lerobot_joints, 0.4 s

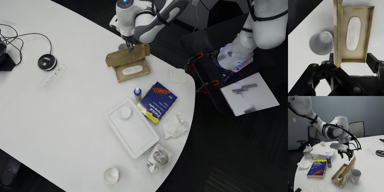R joints -28 28 0 -112 -6 144 -19, 560 -295 250, 1 -6 -100, 9 99 -6, 67. Camera 698 256 1096, -11 -26 -96, -92 39 0
{"j1.pos": -27.6, "j2.pos": 28.3, "j3.pos": 0.2, "j4.pos": -111.8, "j5.pos": -6.1, "j6.pos": 143.8, "j7.pos": -18.6, "grip.pos": 76}

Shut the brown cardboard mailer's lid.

{"j1.pos": -30.3, "j2.pos": 33.8, "j3.pos": 1.8, "j4.pos": -105.5, "j5.pos": -2.7, "j6.pos": 140.5, "j7.pos": -22.2, "grip.pos": 76}
